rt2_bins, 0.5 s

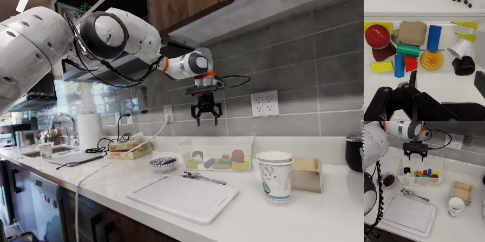R 748 -79 193, -1 2 -100, -22 97 2, 79. Camera 11 -502 268, 79 61 -5, 61 -79 -11

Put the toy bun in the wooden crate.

0 128 128 128 128 128 128 24
